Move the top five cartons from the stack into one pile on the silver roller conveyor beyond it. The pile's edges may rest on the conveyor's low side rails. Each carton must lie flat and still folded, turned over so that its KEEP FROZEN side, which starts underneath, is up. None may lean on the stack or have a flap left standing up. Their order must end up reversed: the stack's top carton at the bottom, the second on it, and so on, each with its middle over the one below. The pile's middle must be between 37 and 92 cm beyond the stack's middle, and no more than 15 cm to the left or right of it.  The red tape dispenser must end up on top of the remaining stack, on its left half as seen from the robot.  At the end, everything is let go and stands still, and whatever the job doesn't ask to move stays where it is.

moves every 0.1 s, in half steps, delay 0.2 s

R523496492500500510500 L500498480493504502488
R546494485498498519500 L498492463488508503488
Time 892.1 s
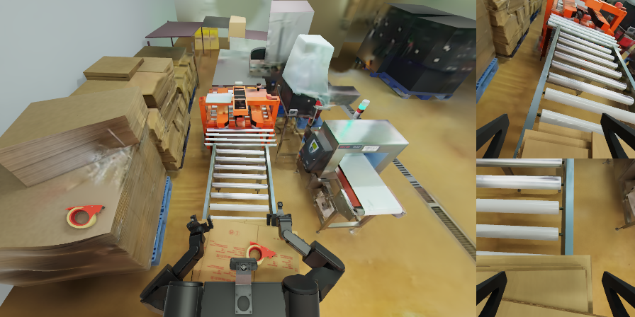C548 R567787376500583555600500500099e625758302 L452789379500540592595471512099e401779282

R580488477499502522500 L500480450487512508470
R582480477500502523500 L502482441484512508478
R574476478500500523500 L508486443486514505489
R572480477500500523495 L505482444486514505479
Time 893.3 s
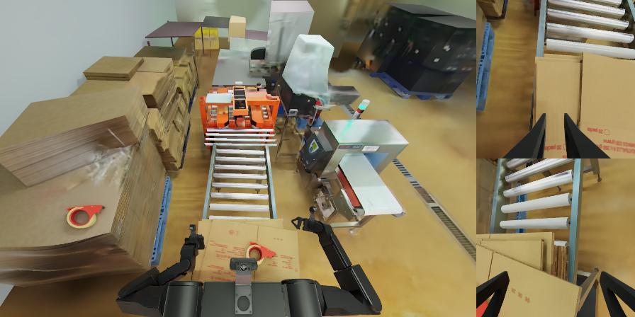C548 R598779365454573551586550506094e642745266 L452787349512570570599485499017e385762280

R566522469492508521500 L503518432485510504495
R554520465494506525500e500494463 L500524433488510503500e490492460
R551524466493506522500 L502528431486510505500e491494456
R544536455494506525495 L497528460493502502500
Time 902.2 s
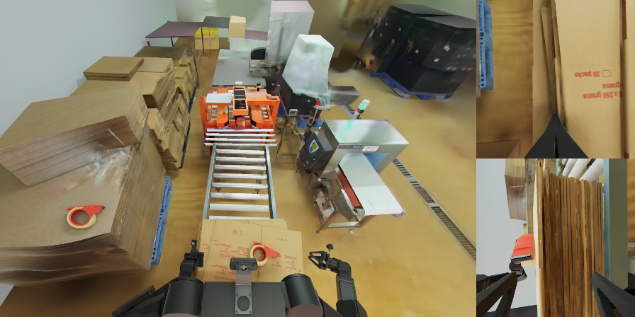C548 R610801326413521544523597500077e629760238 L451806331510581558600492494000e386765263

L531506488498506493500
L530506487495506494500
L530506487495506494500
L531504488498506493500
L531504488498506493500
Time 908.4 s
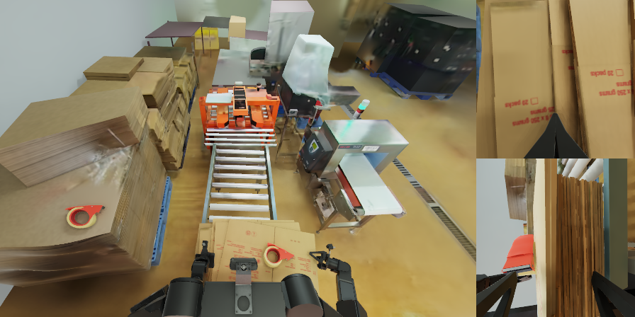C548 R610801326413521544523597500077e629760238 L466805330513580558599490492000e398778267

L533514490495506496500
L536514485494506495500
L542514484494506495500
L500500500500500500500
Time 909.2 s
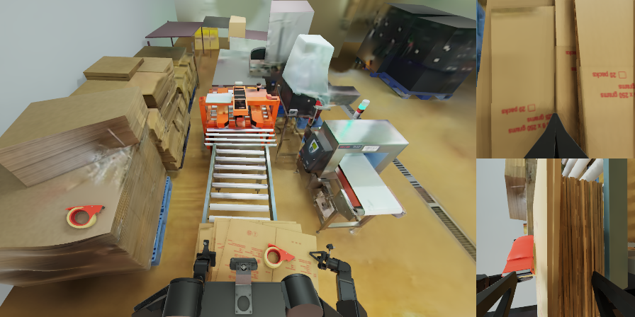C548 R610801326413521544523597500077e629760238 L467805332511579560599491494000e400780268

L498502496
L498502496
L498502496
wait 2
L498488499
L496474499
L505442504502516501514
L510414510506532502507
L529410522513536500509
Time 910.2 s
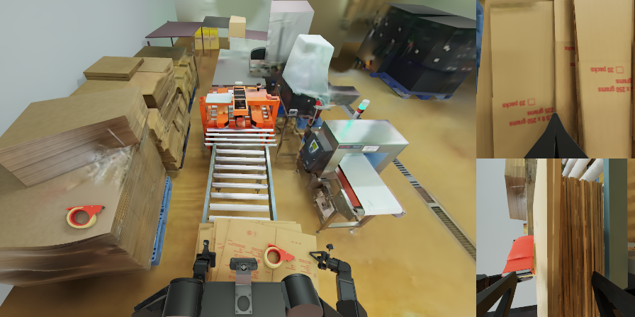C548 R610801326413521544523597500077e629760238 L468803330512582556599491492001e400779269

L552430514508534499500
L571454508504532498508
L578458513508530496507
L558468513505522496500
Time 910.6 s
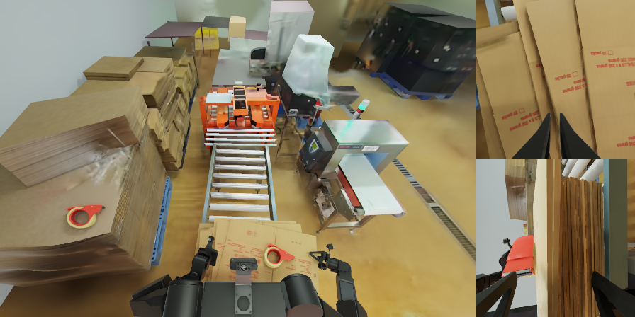C548 R610801326413521544523597500077e629760238 L475791331524581553594494467011e397775280

L557470508504522498507e529500564
L564468508506528499506e534496575
L559470512507524498500
L557474508505522496506
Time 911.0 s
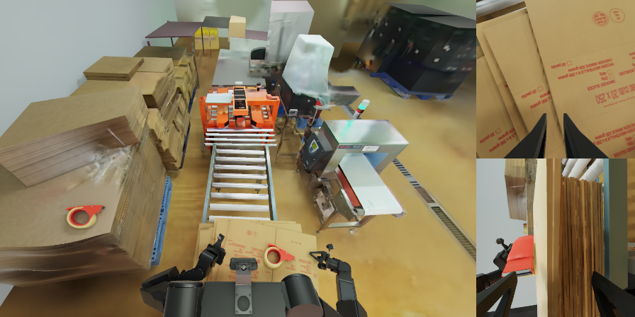C548 R610801326413521544523597500077e629760238 L487786331534580549586494449019e404778291

L564480498500528500506
L551478506503520500500e532486567
L552480507506520499506e532480571
L559488494505530504506
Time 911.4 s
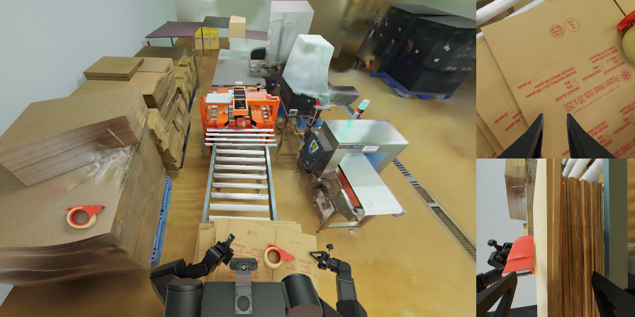C548 R610801326413521544523597500077e629760238 L499780330544579542575493434025e411778302

L547490500504520501500
L551488498503520500505
L560492487502528501504e538472566
L548490499504518501500e532464567
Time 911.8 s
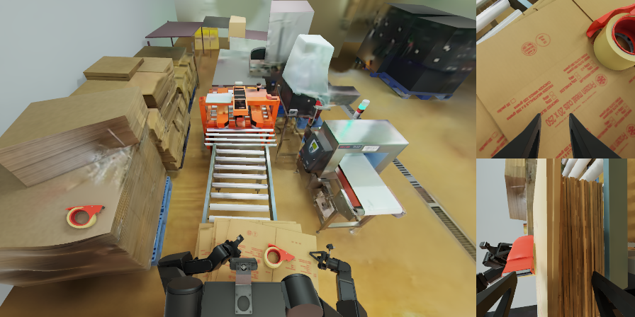C548 R610801326413521544523597500077e629760238 L509778327551579535562495421030e417775313

L544490498506520502500
L556496482503528502500
L546498485502520501500
L547492490504520498507e541464556
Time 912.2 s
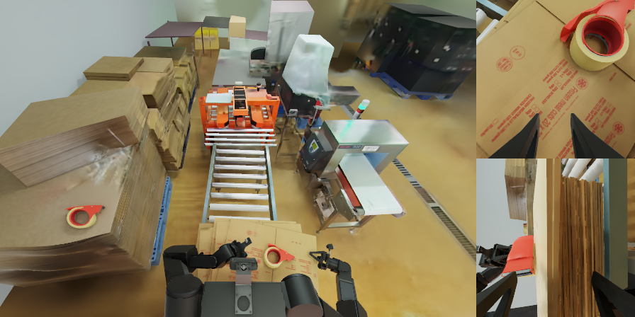C548 R610801326413521544523597500077e629760238 L519777323555579525546496411033e423770323

L553500480503526502507e543454562
L539498494508518503505
L547494488503518500500
L543504482500522503500e541468538
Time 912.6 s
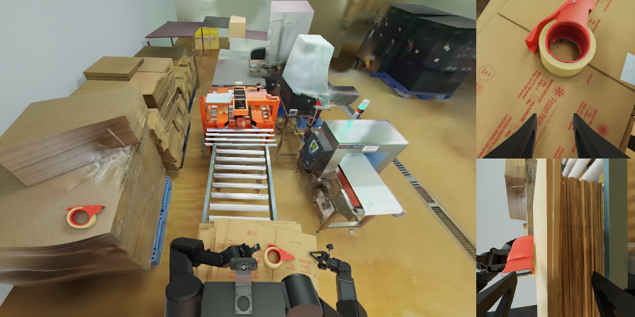C548 R610801326413521544523597500077e629760238 L528776318559579516530498405039e431766332

L548500489502520501500e546458545
L527494508507510500500
L520500503504506501506
L524502495502508501506e526474522
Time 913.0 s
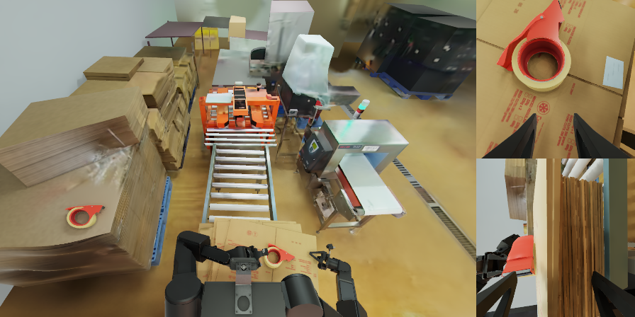C548 R610801326413521544523597500077e629760238 L536775313561579507515498401039e439761338

L528500496502510501500e531468528
L522496507506508502500
L518498506502504501500
L517500500500504500500
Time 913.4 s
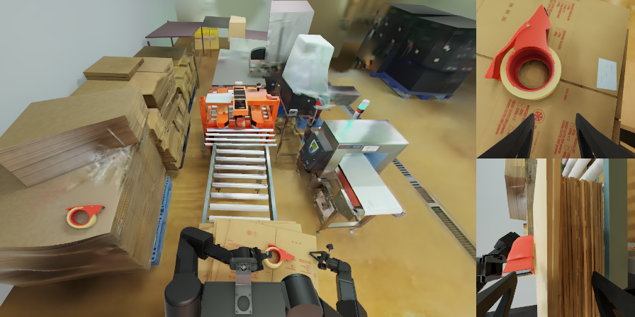C548 R610801326413521544523597500077e629760238 L540775311561579503507499400044e443757341

L519498502503504500500e520474520
L518498503502504501500e520468523
L514498508504504501500
L512498511
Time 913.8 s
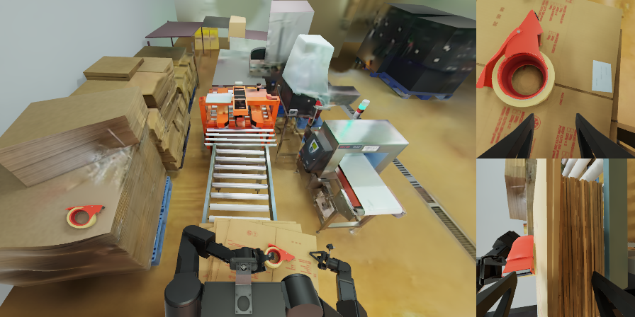C548 R610801326413521544523597500077e629760238 L542775309561579500503498400044e446756343

L506502509
L506500509
L506500509
L506500509
L505498506
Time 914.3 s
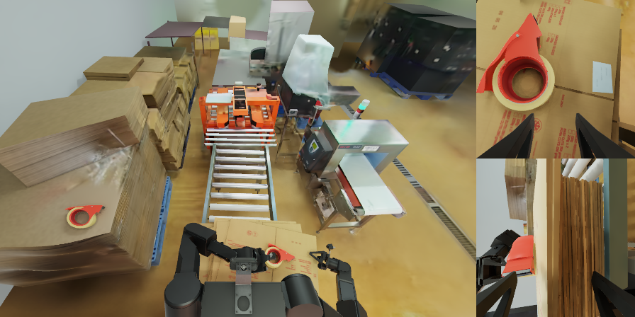C548 R610801326413521544523597500077e629760238 L543775309561579500502499400044e447753344

L502498504
L500498503
hold
hold
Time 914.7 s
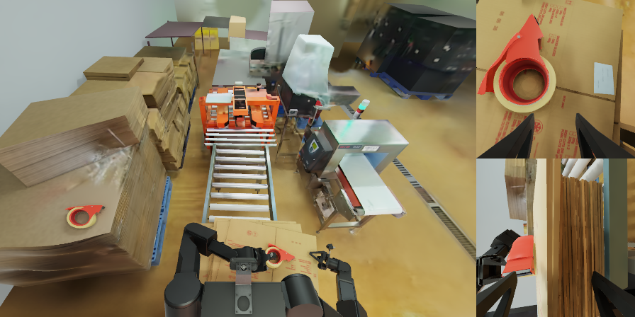C548 R610801326413521544523597500077e629760238 L544775310561579500502499400044e448753345

L516518505
L534536508
L542552507
L539550502
L524540495
L519534492
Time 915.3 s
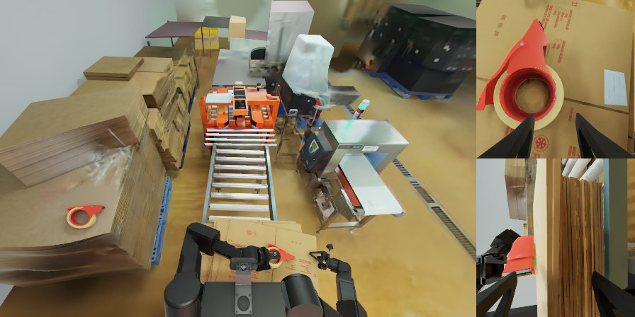C548 R610801326413521544523597500077e629760238 L551781313562579502502501400044e452754345

L519530492
L517532490
L514528488
L512524491
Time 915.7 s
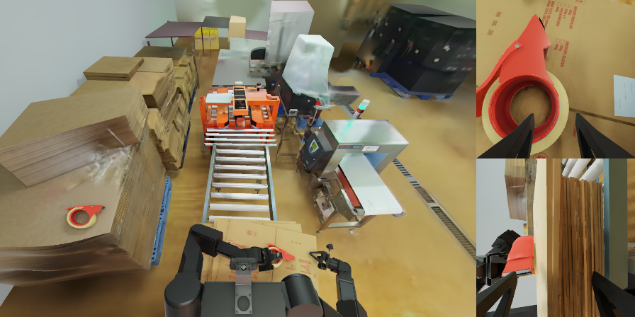C548 R610801326413521544523597500077e629760238 L554785313561579502502501400044e454756344

L508516489
L507516488
L507516488
L510520487
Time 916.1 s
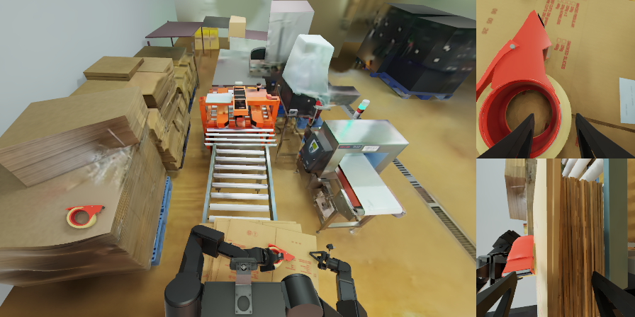C548 R610801326413521544523597500077e629760238 L556788313561579502503501400044e456757343

L510520487
L507516488497500500460
L502512487496502502460
L500512487496502502471
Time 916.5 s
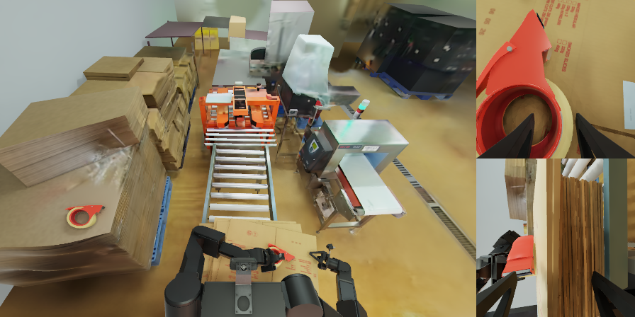C548 R610801326413521544523597500077e629760238 L558790313562579502502501400037e457758343

L497514490496500502480
L496514492496498502480
L496514492496498502480
L497512490
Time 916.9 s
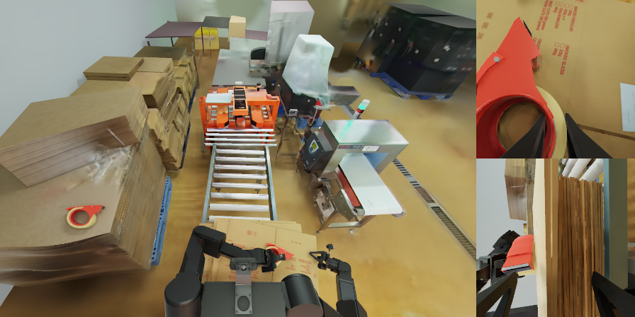C548 R610801326413521544523597500077e629760238 L558789313562578502502501400021e458758343

L498512489
L498510489
L498510489
L497510490
L497512490
L497512490
L497510490
L497510490
L498510489
L498510489
L498510489
L497512490
R490500500 L497498490
R480500500500496503500 L497482490
R467498498499492504500 L491456496
R458500499499492504500 L485430504
R453492500502490504500 L483408510502504494490
R460486503503490502500 L494416518507502490490
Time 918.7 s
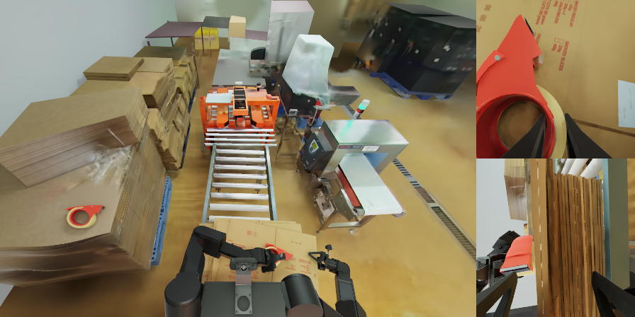C548 R609802325412520543521598498077e628760237 L556788312558581499503497400021e458757343

R456486502503490502500 L474434518507502490490
R450488503503488502500 L447448510502502494490
R439488502505486504500 L430442517505500494490
R450490500503488502500 L457448518506500492490
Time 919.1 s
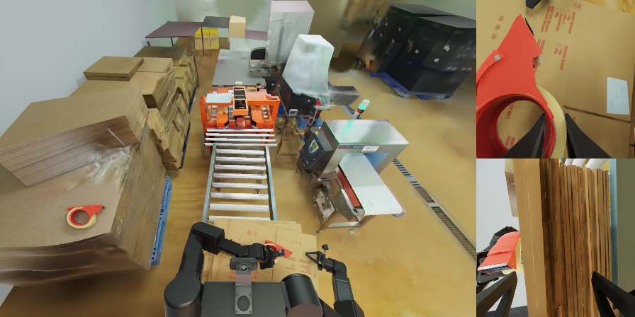C548 R604802325410519540519598497077e628761237 L552779314558581499502497400021e455753345

R452490501505490504500 L457456508506504492490
R452488504505490504500 L444464505505504494490e432464504
R445488504504488505500 L424464515505502494490e407458498
R453488502503488502500 L447468518509500494490
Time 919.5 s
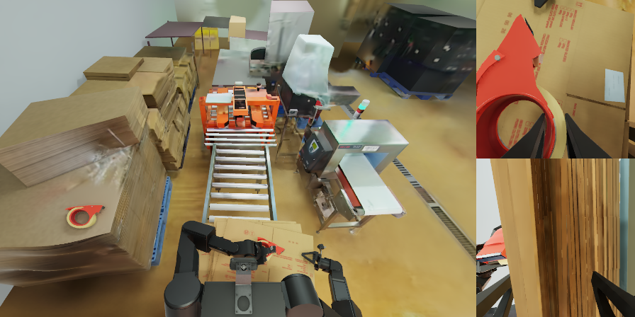C548 R598803325409518537518598497077e627762238 L542775316558581498502496400021e443750346

R460486503504490501500 L453466510505500494490
R462484504505492504500 L446464502504504491490
R455486504505490504500 L425464514506502492490
R462486504505490504500e503500510 L445472516508498496490
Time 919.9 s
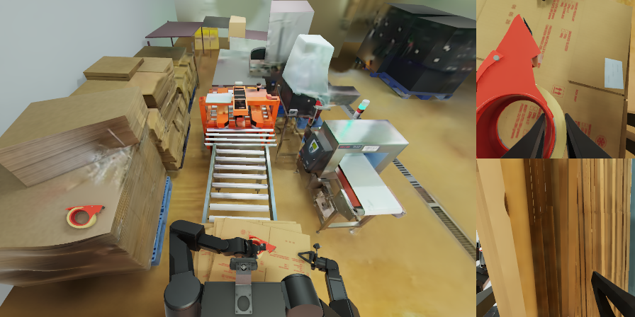C548 R593803325407516533516599497077e626764238 L530773318559581498502496400021e429745344

R465484504506492502500e504498508 L453466510508500496490
R466486502504492501500 L447462500506506492490
R463484500503490502500 L423464510508500493490
R467482500503490502500 L445472516508496496490
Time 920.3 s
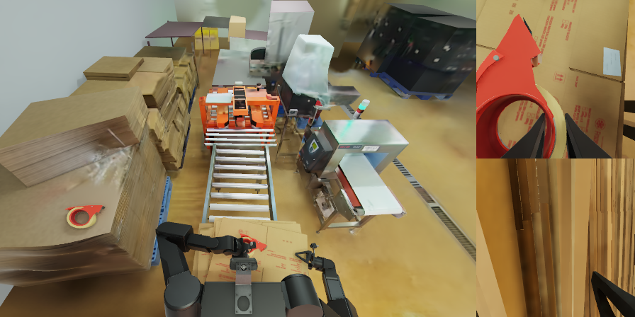C548 R589803325407515532515599497077e626764239 L518772319559581497501496400021e415741339

R470482500504492501482 L453470502506502495490
R473482502504492501482 L449464492508506493490
R473482500506492499491 L422468501508498499490e413460430
R477484500506494499500 L446472505507498498490e440474447
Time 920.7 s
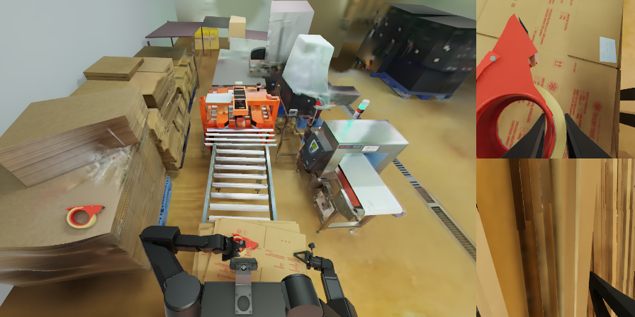C548 R587803325406514531514599497064e626765239 L507770320560580497501496400021e401735331

R478484499504494501460 L456472495506500495490
R481486498504494501460 L448478479502504494490
R483486500504494501460 L428480483
R486492499503494500466 L449482492
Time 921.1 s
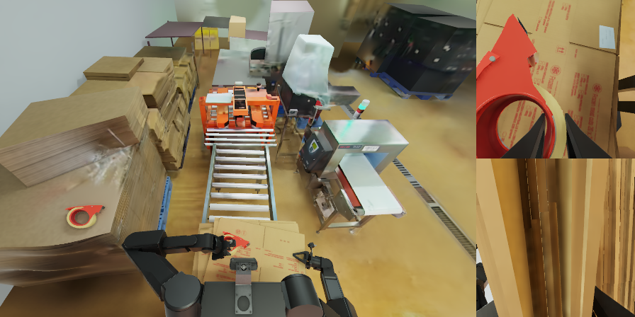C548 R586802325406514531514599498040e626765239 L495767320560580499501498400021e388729320

R486492499503494500466 L466482489
R486492499503494500467 L472480484504504495490
R486492499 L464484491
R487492500 L470484493
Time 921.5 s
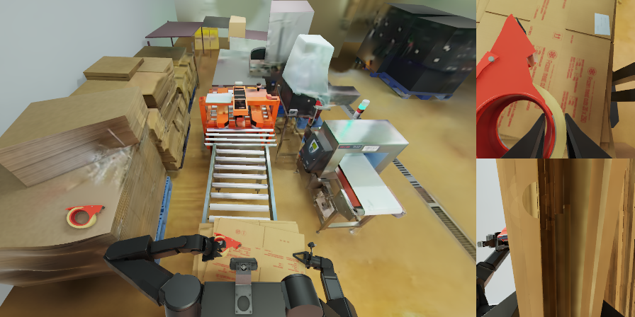C548 R586802325406514531514599499034e626765239 L484766319560580499502497400021e379722309

R488494499 L480484493
R488494499 L484486495
R490494500 L487486498
R491494498 L488486499
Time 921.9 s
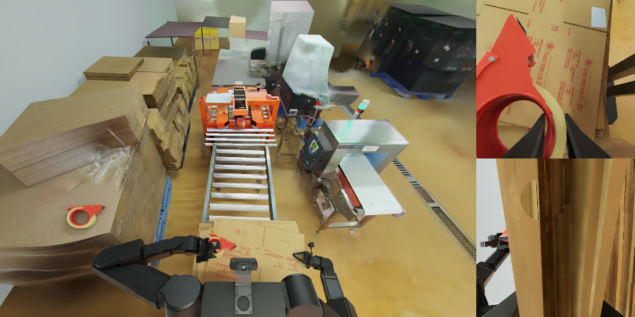C548 R586802326406514530514599499034e626765239 L479765317560580499502497400021e374718301

R491494498 L488488499
R492494497 L486488499
R492494497 L492488501
R492494497 L496490505
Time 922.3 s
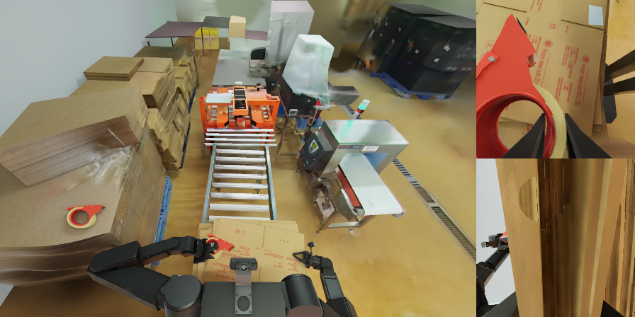C548 R586802326406513530514599499034e626765240 L476765316560580498501497400021e373716297

R492494497 L503490502
R492494497 L502490501
R492494497 L502490501
R492494497 L502490501
R492494497 L500492500
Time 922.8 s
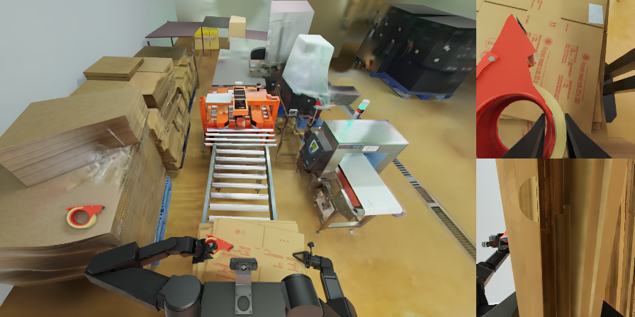C548 R586802326406513530514599499034e626765240 L475764316560580499502498400021e372715296

R492494497 L500494500
R492496497 L501496498
R492496497 L502498497
R494496498 L502498497
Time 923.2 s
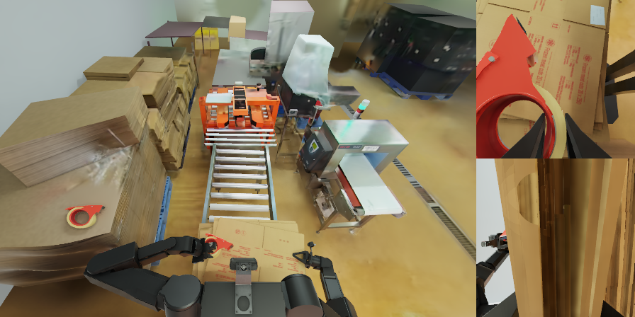C548 R586802326406513530514599499034e626765240 L475764317560580500502499400021e372714295

R494496498 L502498497
R494496498
R494496498
R494496498
R494496498
R494496498
R488484509501500506490
R482472521501502508490
R473454540506504512490
R469440554512508517490
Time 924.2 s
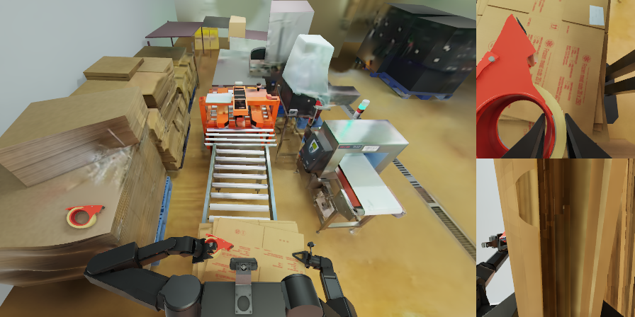C548 R585801326405513530513599498033e626765240 L475764317561580500502499400021e372714295

R480448547512508514469
R482448551512512514470e469538512
R483438560513514512471e464544515
R478420576520516513471
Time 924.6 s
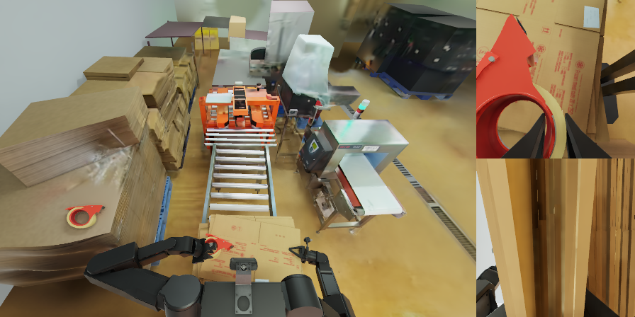C548 R580797332405507531507600497030e625768243 L475764317561580500502499400021e372714295

R490430557520512510490
R490430553518508506490e474532525
R482430557516510505490e463540530
R473416570522510507490
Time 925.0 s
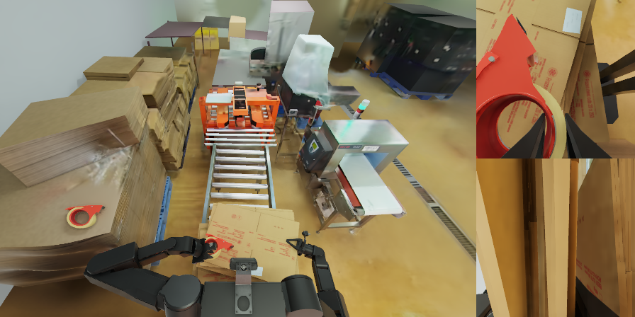C548 R577791343408503539503600499029e620773247 L475764317561580500502499400021e372714295

R486422552521508508490
R487426550519508502490
R482432554514510498490e469530542
R476420565517508498490e461536556
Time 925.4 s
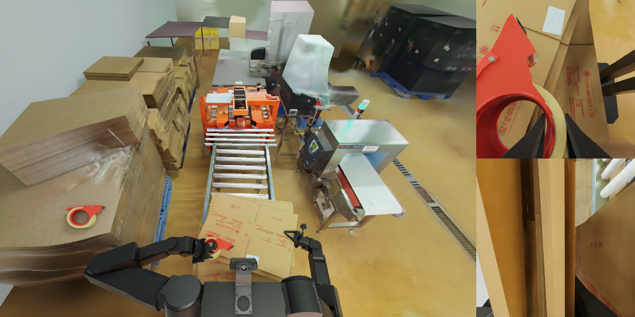C548 R574784353410501544503600504029e616779253 L475764317561580500502499400021e372714295

R484414551522508507490
R490412550523508500490
R492424554516510495490
R485418564516508492490e490508567
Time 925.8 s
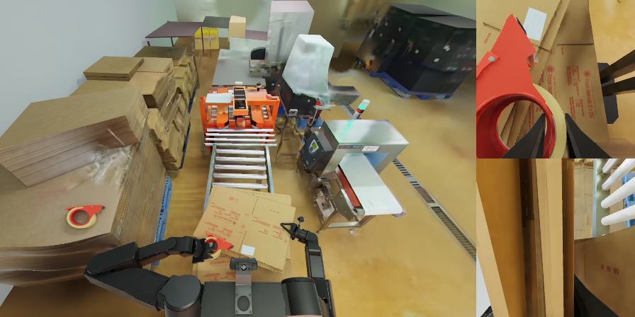C548 R569777363412504548507600506029e612783262 L475764317561580500502499400021e372714295

R488416543520504497490e488508553
R485414544521504498490
R478416549515506496490
R479408562516508489490
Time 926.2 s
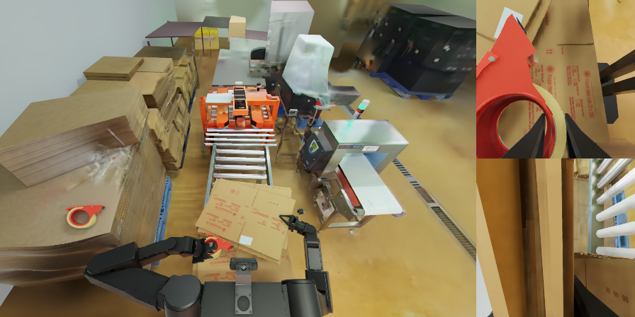C548 R568772372415509552515599507029e612782270 L475764317561580500502499400021e372714295

R489412542519504494490
R490408537520502493490
R488414543514504488490
R488404556515506484490
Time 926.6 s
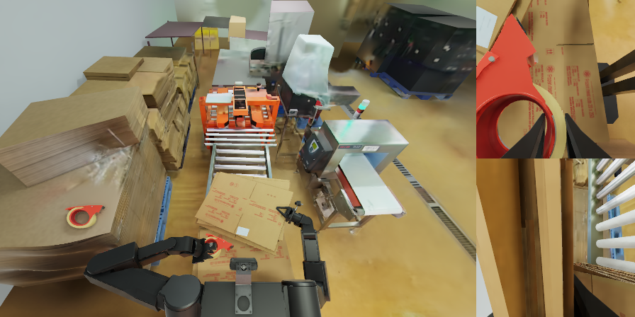C548 R564765381418514555522597507029e612781281 L475764317561580500502499400021e372714295

R498406539519504492490
R498406539520506490490
R493410542514506485490
R489398552516504482490
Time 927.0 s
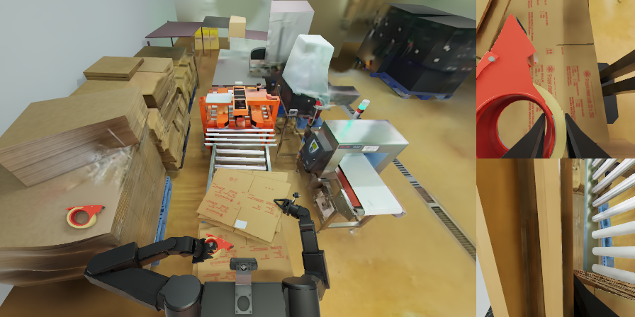C548 R560757390421523557532595507029e613775294 L475764317561580500502499400021e372714295

R497402538520502490490
R498406539516504489490 L500512500
R498418546509508484490 L500522500
R494406555510506480490 L497532498
